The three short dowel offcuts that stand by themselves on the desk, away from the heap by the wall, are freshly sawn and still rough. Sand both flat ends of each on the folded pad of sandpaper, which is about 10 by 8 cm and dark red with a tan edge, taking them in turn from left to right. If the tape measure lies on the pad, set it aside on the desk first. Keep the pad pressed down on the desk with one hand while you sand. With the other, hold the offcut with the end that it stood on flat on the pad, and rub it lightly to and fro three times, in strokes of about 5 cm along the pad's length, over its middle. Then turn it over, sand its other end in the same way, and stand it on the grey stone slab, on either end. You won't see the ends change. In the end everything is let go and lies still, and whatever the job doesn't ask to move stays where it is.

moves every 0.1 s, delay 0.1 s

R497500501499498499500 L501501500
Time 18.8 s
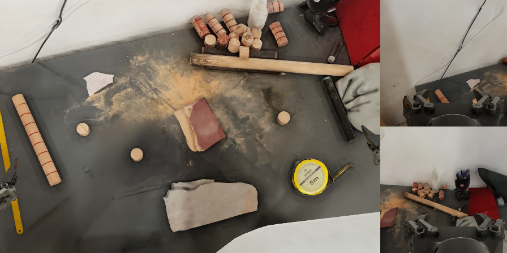C577 R583718305468559574593503538090e618648161 L421716290512557581599500486089e438675145

R495500503499495499500 L502502500
R484498509498487497500 L504505500502502500500
R477500513496481495500 L506508500503502500500e493488494
R468500518496476495466 L508517499503503500500e493487494
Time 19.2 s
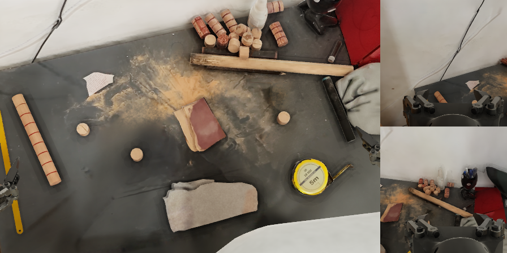C577 R579719306462562568588502548090e625648167 L422716290513555583599501484089e438675145

R465501519496474496466e559488574 L513521499503504501500
R463504518496474496475e555482584 L515526500503505501460
R461509516495473496492 L517528501503505500460
R458513513496472498500 L517531503502505500468
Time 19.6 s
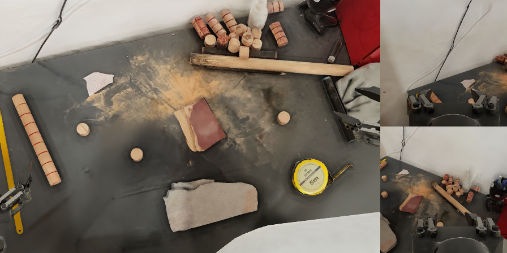C577 R565720312445568548567502574057e644644195 L427724291517551585598504478070e436673144

R459515514497472499500 L518530505501504501488
R460521510497473499500 L518529507500504501500
R460524509497472499500 L519529509499504500500
R460530504497472499500 L517529511497503500500
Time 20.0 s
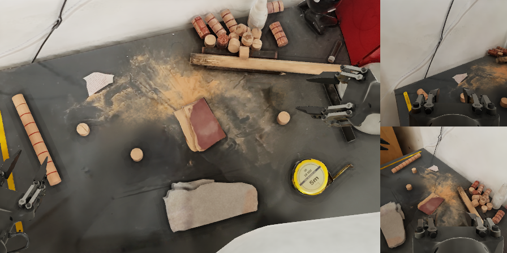C577 R548725317431568523536506593057e651634233 L434736293521550584596505472049e435677147

R461535503498472499500 L517528512495503501500
R460542497499472499500 L516527513494502501500
R459545496500472500500 L516526514493502500500
R456549493501472502500 L514523514493501500500
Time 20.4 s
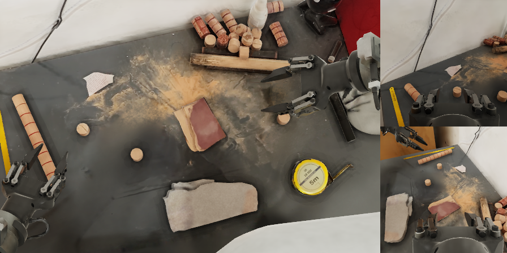C577 R533737318426567496500506600057e638623275 L440747298524556579595504469049e432683154

R456553494501473502500 L511520514494501500500
R461554491502477502500 L510517511495501500500
R464551492503480502500 L507515509495500500500
R476542491501486501500 L505511507497500500500
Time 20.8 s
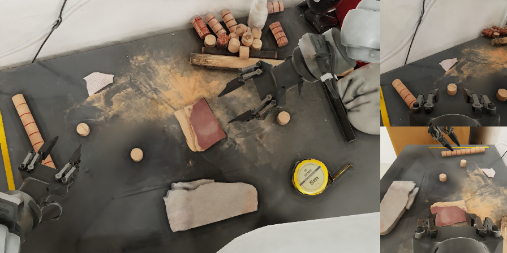C577 R517756316428565473466502594057e616634298 L445755303525563574595501468049e430690161

R483533495501491500500 L503508505
R492521498500496500500 L501507502
R496513498e497515499 L500504502e494500503
R500509498e503512496 L500502501e493499503
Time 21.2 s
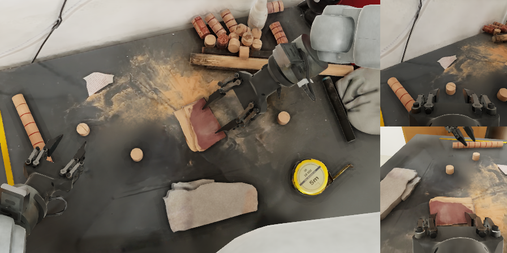C577 R512767315431564466456500590057e605643304 L446757304525564573595500468049e429692164

R502508498
R503505499
R502503500
R501503500
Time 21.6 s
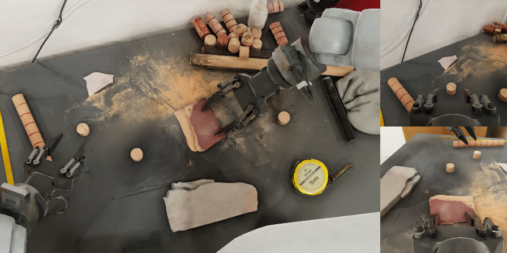C577 R512769314431564466456500590057e606646303 L446758305525564573595501468049e428692164

R501502500
R502502500
R502502500
R501502500
R501502500
R501502500
R501502500
R501502500
R501502500
R501502500
R501502500
R502503499
R502504499
R502504499
R502504499
R502504499
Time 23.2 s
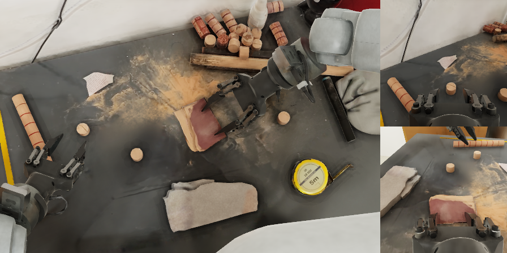C577 R512769314431563466456500590057e606647303 L446758305525564573595500468049e428692165

R502504499
R502504499
R502504499
R502504499
R502504499
R502504499
R502504499
R502504499
R502504499
R502504499
R501502500 L503508507
R499501501 L505516514
L506519518
L506519517
L505514513
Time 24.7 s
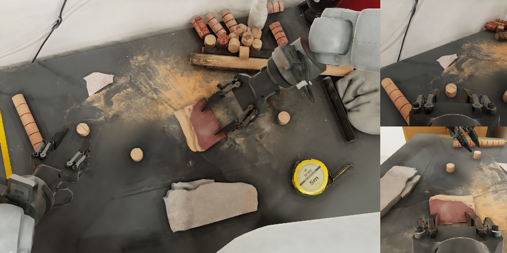C577 R512769314431564466456500590057e606647303 L447764310525564573595500467049e428696169

Re505504496 L504510510
Re505505496 L502506506499500500461
L501503504499500500461
L500501502500500500471
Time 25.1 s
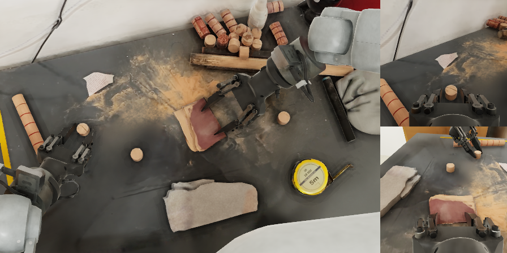C577 R512769314431564465456501590056e606648302 L448767313525564572595500468030e429698173

L501500501500500500488
L501500500500500500488
L501500500500500500488
hold
L501497500
L501494500
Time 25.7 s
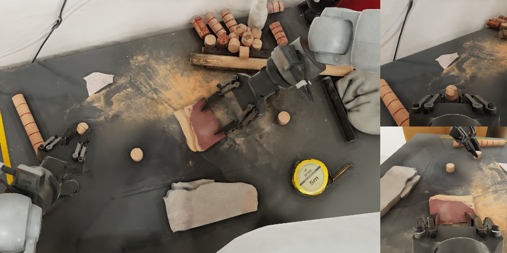C577 R512769314431564465456501590056e607648302 L448767313525564572595500468022e429699174

L510489502501502500490
L518486504501504500490
L536490506502509500490
L548493510504513500490
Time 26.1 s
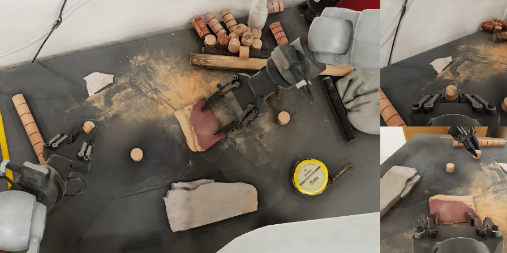C577 R512769314431564465456501590056e607648302 L454765314527564572593500464022e429699175

Re505504496 L562497510503519499490
Re505505496 L567500509502522500490
L568498508501524501490
L568498505500525501490
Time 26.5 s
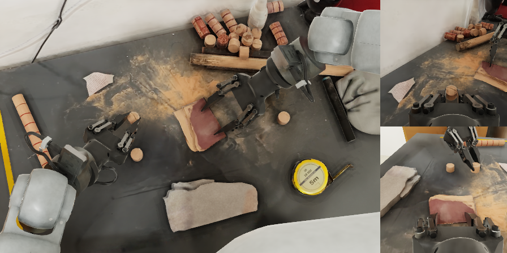C577 R512769314431564465456501590056e608649301 L479763317546562564580502440022e425703186

L556498505499523501490
L547500503498521501490
L532506502498515501490
L522510502498511501490
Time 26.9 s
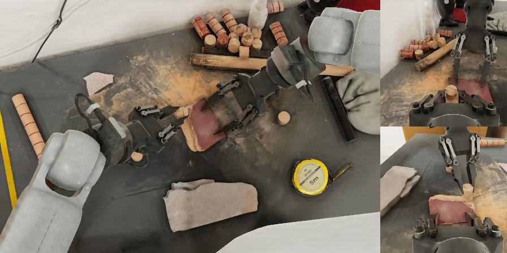C577 R512769314431564466456501590056e608649301 L501763319563563545558501418022e422706203

R501502500 L511511500499506501490
R502503500 L504508502
R502504499 L500508499
R502505499e504506496 L499507499
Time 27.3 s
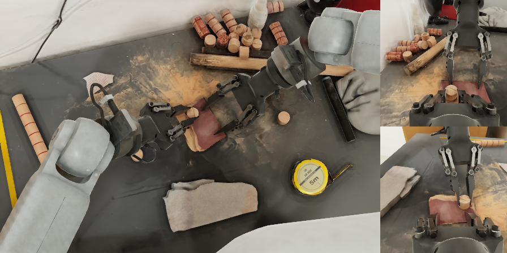C577 R512769314431564466456500590056e608649301 L505766319565564540551501414022e422707210

R502505499e504506496 L498505499
R502505499 L498505499
R502505499 L498504499
R502505499 L498504499
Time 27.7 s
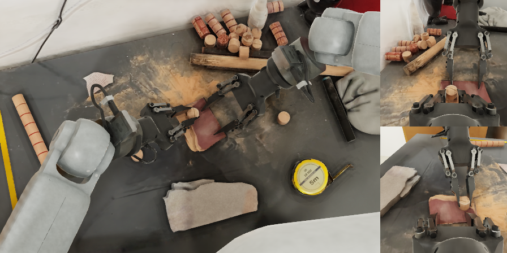C577 R511769314431563466456500590056e609651300 L505767319566564540551501414022e422707210

R503505499 L498504499
R503505499 L498504499
R502505499 L498503499
R502505499 L498503499
R503505499 L498503499
R503505499 L499503499
R502505499 L499503499
R502505499 L498503499
R503505499 L498503499
R503505499 L499503499
R502505499 L499502499
R503505498 L502501494496500499490
R505505496 L505500489494500498490
R504505496 L511500478495500498490
R504505496 L517500468496501498490
R504505496 L517502468500501500490
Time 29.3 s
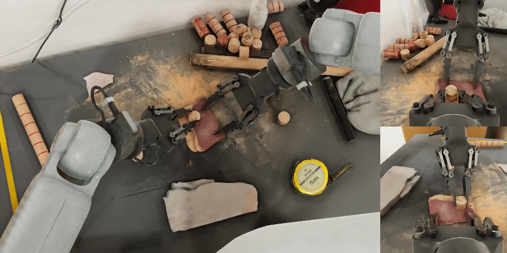C577 R511769314430563466456500590056e609650300 L507766316566564539553497415022e423707208

R504505496 L514502474503501502490
R504505496 L508501487505502503490
R504505496 L502501500507502503490
R504505496 L492501515505501502490
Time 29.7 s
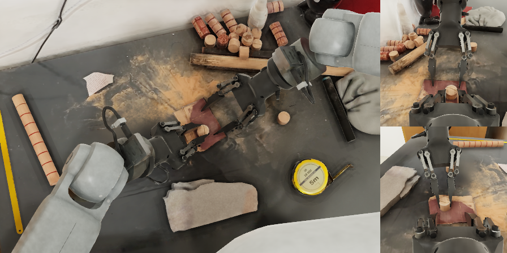C577 R511769314430563466456500590056e609651300 L510767310564564542552503415022e424707202

R504505496 L485501526
R504505496e504504496 L482502529499499501490
R504505496e504504496 L482502526497499500490
R504505497 L492502508493499498490
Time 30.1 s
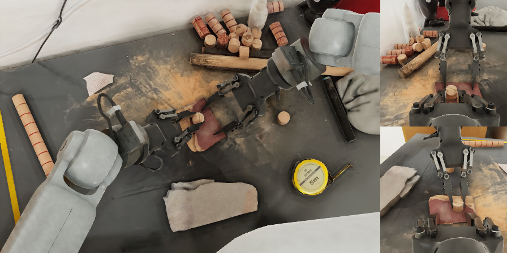C577 R511769314430563466456500590056e610651300 L508766317565563542551504414022e423707207

R504505496 L498502497491499497490e507503503
R504505496 L507502482494499497490e508503489
R504505496 L513502472497500498490
R504505496 L515502468500501501490
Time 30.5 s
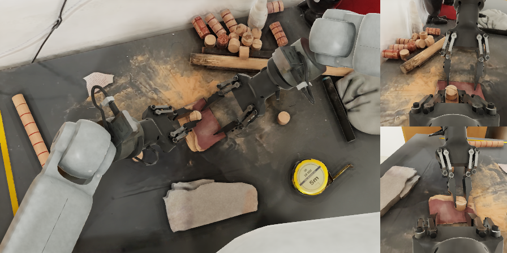C577 R511769314430563466456500590056e610651299 L507766316567564538553496415022e425708207

R504505496 L513502473503501503490
R504505496 L507501487505502503490
R504505496 L500501499507502504490
R504505496 L491501515505501503490
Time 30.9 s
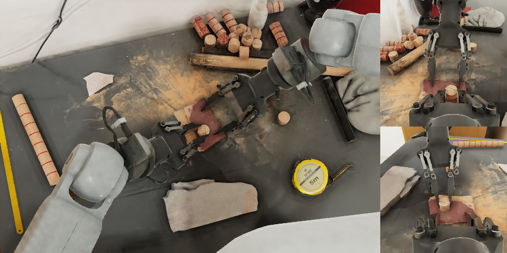C577 R511769314430563466456500590056e610651299 L511767310565564542552503415022e425707201

R504505496 L485500527
R504505496 L482502530499499500490e503504520
R504505496 L482502526497498500490e505504518
R504505496 L492502508493499498490
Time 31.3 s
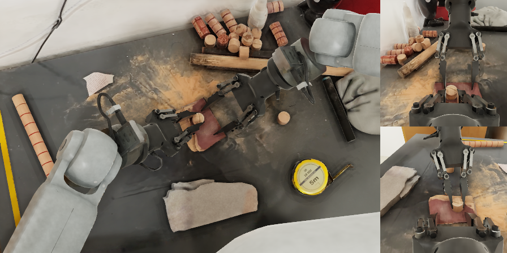C577 R511769314430563466456500590056e610651299 L508766317565563541551504414022e425708206

R504505496e504504496 L497502497491499497490
R504505496e504504496 L506502482494499497490
R504505497 L513502472497500498490
R504505496 L515502469500501501490
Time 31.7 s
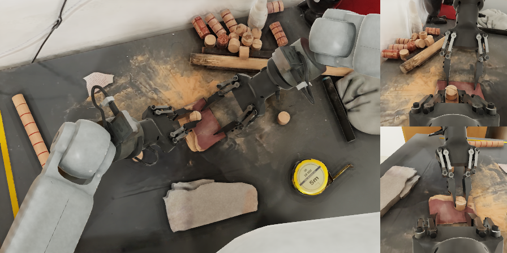C577 R511769314430563466456500590056e611652299 L507766316567564538553496415022e426709207

R504505496 L514502473503501503490
R504505496 L508501486505501503490
R504505496 L501501499507502503490
R504505496 L492501515505501503490
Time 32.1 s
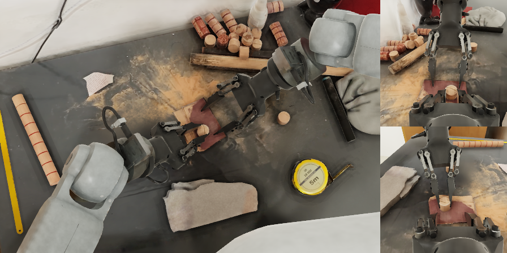C577 R511769314430563466456500590056e611652298 L510767310564564542552503415022e427708200

R504505496 L486501526e503504516
R504505496 L483502529499499500490e504505520
R504505496 L482502525497499499490
R503501497 L487500515496499499490
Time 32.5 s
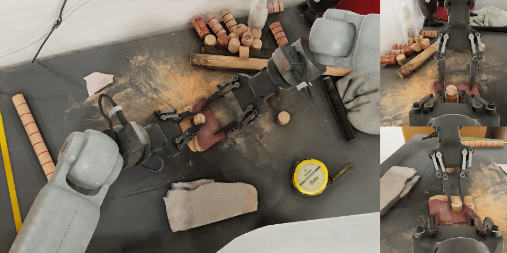C577 R511769314430563466456500590056e611652298 L508766317566563541551504414022e427709205

R502498498 L491498509497499500490
R503492498 L496492504
R503485497499501500500 L497487504500499499490
R505464496492506503514 L500466506506500494490
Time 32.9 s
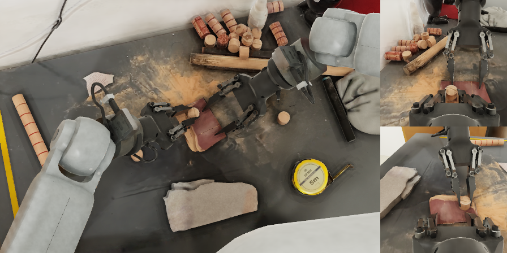C577 R512768314431564466457501590056e612651298 L505766319565565539552500414022e427709208

R505446495485512505514 L504447508511501490490
R509437498482515507510 L506434509516501486490e502498480
R510434497481516508500 L507427509519501484490e506499479
R511434497480516509500 L507425507519501483490
